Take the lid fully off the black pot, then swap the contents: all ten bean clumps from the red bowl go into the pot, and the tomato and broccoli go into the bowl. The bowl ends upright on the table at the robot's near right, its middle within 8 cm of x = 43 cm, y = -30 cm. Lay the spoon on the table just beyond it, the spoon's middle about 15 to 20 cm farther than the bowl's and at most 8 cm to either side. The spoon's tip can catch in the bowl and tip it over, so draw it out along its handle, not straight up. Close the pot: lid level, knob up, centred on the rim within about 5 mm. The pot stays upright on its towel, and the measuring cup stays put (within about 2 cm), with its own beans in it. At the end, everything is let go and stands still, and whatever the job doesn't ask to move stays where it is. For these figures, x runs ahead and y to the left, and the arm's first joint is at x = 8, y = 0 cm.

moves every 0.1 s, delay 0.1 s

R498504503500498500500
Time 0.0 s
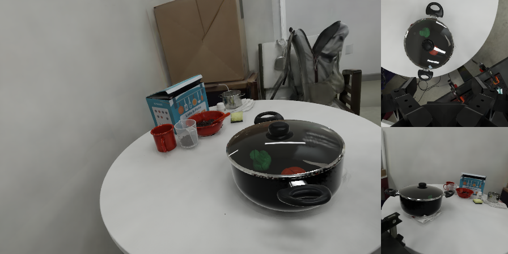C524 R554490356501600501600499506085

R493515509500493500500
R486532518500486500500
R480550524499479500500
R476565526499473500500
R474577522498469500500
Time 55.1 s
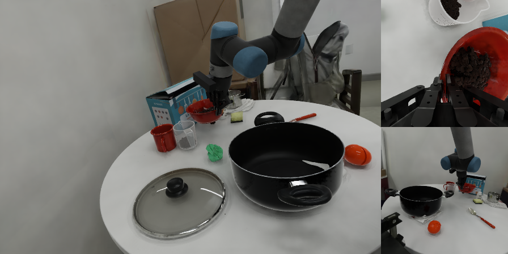C524 R508578449481593532453463580004

R504487501
R503493500
R501498500
R501498500
hold
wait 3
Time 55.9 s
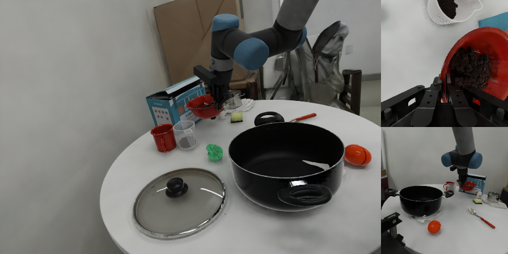C524 R510574449481593532453463580004

hold
R501497496499500499496
R504488484498499498496
R509476466496499497496
R515464446494498496496
R521457429491498495496
R527455414490497494496
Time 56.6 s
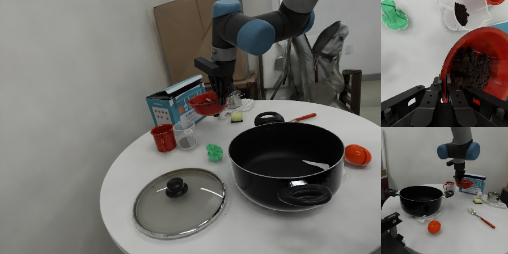C524 R515563432485596524450472582004

R533457401489497493496
R539462391490496492496
R544469387489496492496
R546478388490496493496
R546487393490497493496
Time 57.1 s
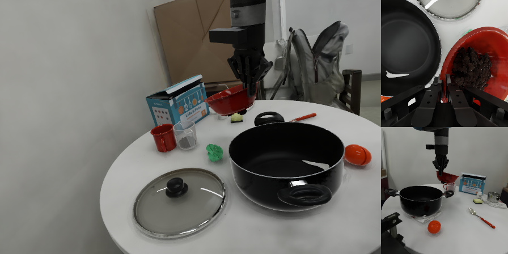C524 R532547384495600507444492582004

R543494403491497494496
R537500419492497494496
R529503439494498496496
R518504462497499497496
R509502483
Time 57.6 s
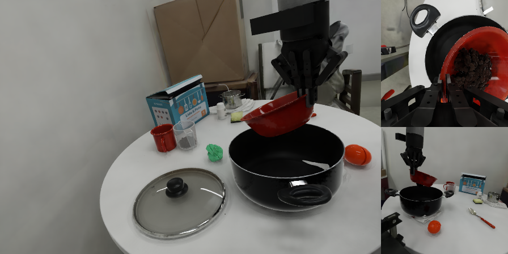C524 R548546350503600496441505581004

R502501495
hold
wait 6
R499506502493500495496
R498511503487500491496
R498511504488500491496
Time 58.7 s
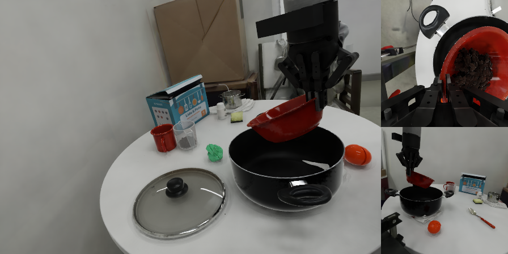C524 R548548349509599488442515580004

R497504505488500491496
R495499507486500489496
R493499509481500486496
R493502509481500486496
R492504511482500487496
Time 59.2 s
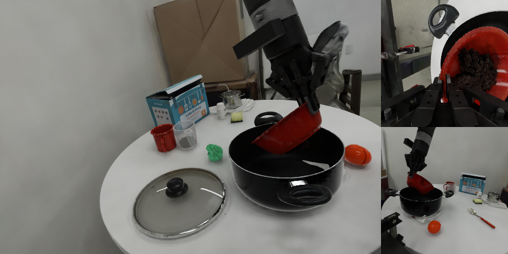C524 R546550352526590465447544573004

R491506512483500487496
R494504509489500491496
R494506508489500492496
R494507508488500492496
R493508509488500491496
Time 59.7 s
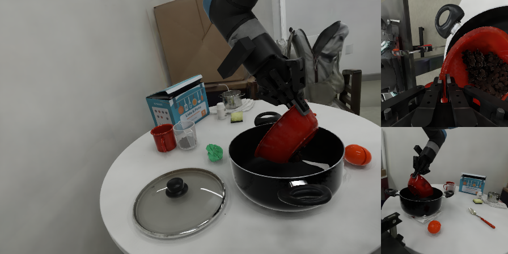C524 R543553356539575446456566560004

R494506509488500491496
R493504510487500490496
R493504509488500491496
R492501510487500491496
R492499511486500490496
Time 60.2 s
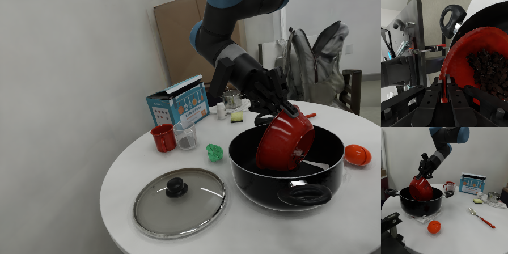C524 R541554359548558434466582546004

R492499511488500491496
R493499509488500491496
R492498510487500490496
R493498510488500491496
R493498510488500491496
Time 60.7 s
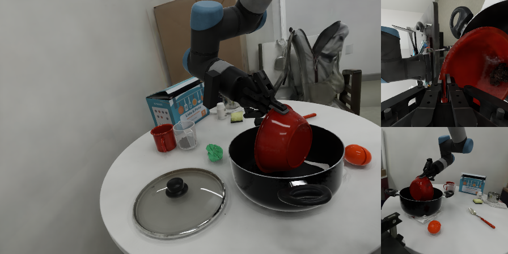C524 R537554364555536425478593529004

R493497509486500490496
R492498511486500490496
R494499508489500492496
R498497502497500498496
R501496498502500501496
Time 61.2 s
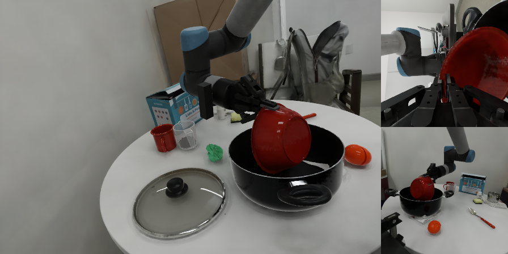C524 R535553367558515420491599512004

R505493493509500506496
R506491492511500508496
R507489491513500510496
R507490491513500510496
R508491491514500511496
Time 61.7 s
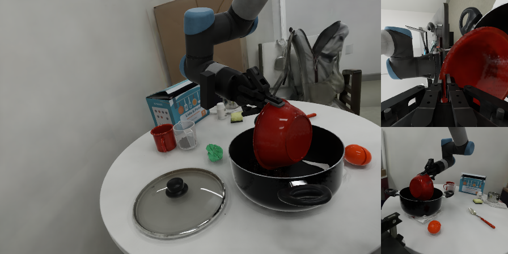C524 R537549364556534424480594527004

R507493492512500509496
R507493491512500510496
R507493491513500510496
R507493492513500510496
R507494492514501510496
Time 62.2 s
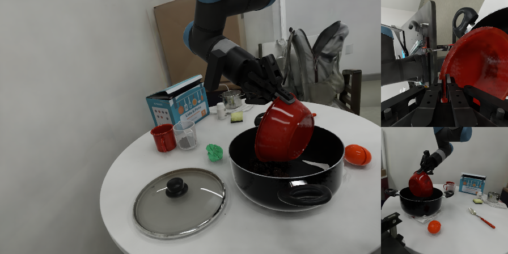C524 R540547360550554432468584543004

R508495491515501511496
R507495492512500509496
R506496493512500509496
R505497494512500510496
R505497493512500510496
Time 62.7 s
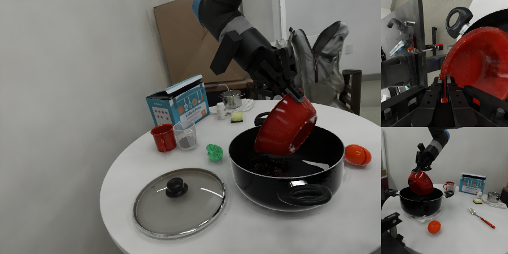C524 R543545355540575447456567560004

R505498495512500510496
R505499494513500509496
R505500495513500509496
R503500495512500509496
R503500496511500509496
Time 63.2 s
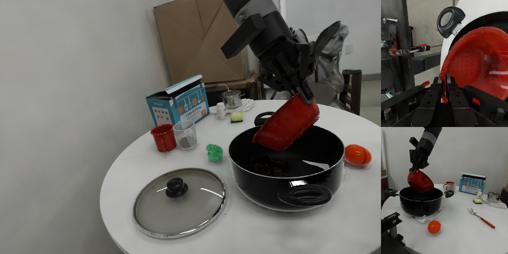C524 R545545353529588462448548571004

R504500495512500510496
R503500497508500506496
R502500498508500506496
R501501498509500507496
R502501497511500509496
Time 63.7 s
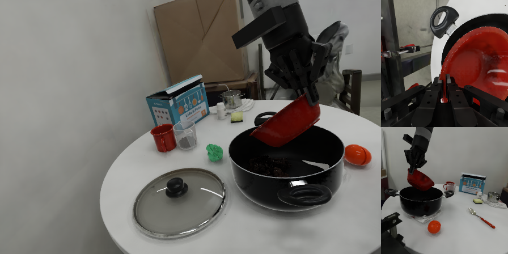C524 R546545351520595474444532576004

R502501498508500507496
R501501499508501506496
R501502499508501506496
R501501499510500507496
R501501499509500507496
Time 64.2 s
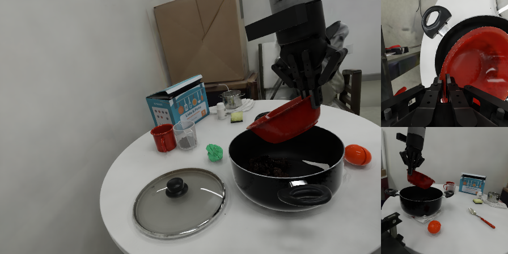C524 R547546350508599489441513580004

R501500500506500505496
R500495500502500502496
R500489501
R500491500
R500495501
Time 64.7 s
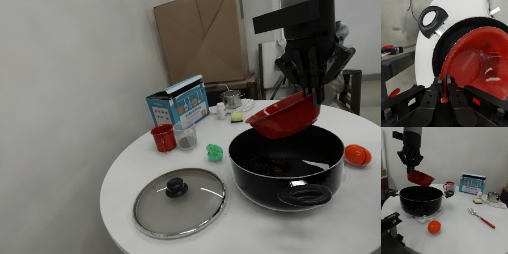C524 R547545350505600494441508580004

hold
R499499501
R499499501
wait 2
R503500509501502502496
R512502529504505504496
R526504554508508506496
R540505570512510507496
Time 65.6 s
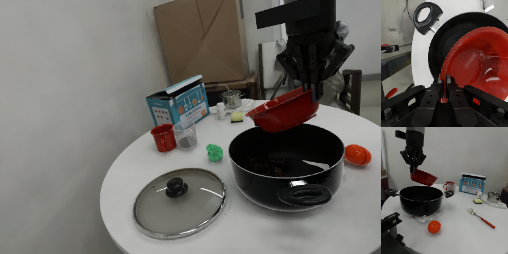C524 R550544356501600497443503582004

R551504571513511506496
R552503560512510504496
R539502539508507502496
R519502517503503501496
R505502503
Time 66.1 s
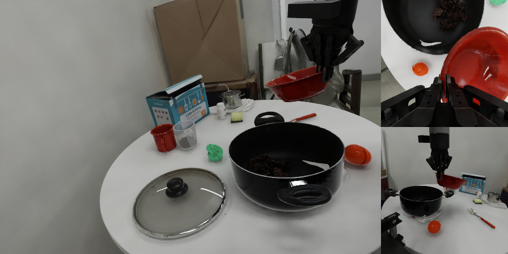C524 R569545382495599515456485588004

R500502499
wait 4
R501502501
R504508506501501501496
R510516512501502501496
R516525518502503502496
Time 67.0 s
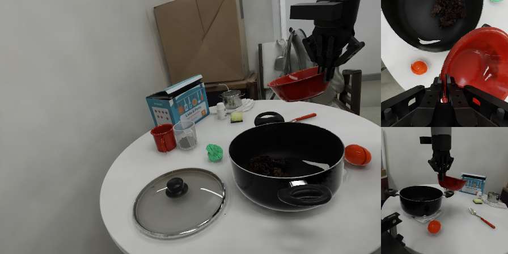C524 R570547383495599515456484589004

R521532521502503503496
R525538522503504503496
R530541521504504503496
R534543518504505503496
R536543514505504503496
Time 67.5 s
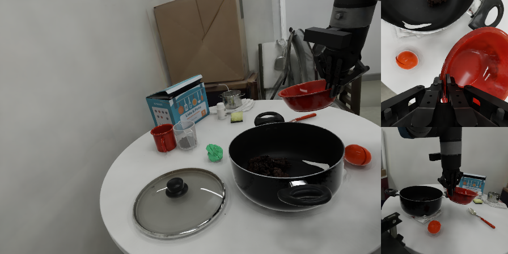C524 R583564394491597521463477590004

R536542510505505503496
R536539505505504502496
R534536501505505502496
R531531498505504502496
R527526495505504502496
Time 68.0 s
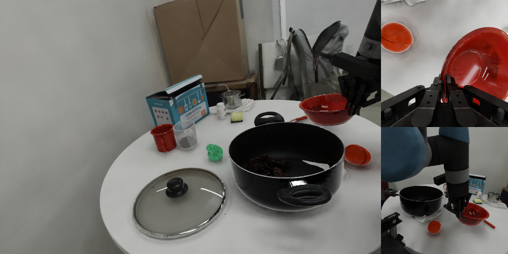C524 R598581396490595530471468590004

R523520494504503501496
R518515493503503500496
R514510495502502500496
R508506496
R503503498
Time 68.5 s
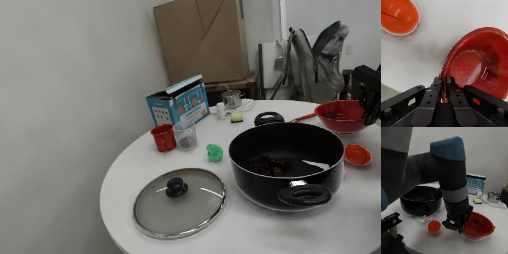C524 R607588394490593535474464590004

hold
hold
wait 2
R500506500
R500511500
R500511500
